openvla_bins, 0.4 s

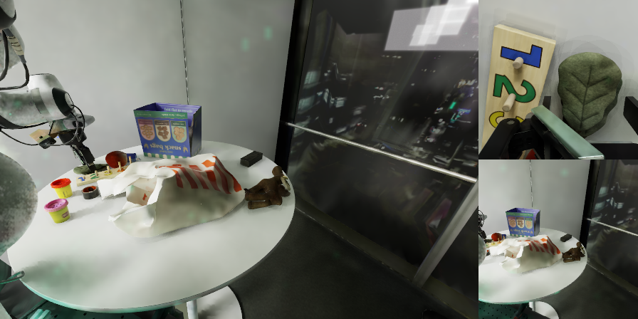R -611 29 812, 6 85 52, -80 -28 53, 74. Camera 426, 4 -90 -43

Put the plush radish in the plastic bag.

128 131 129 128 128 128 216
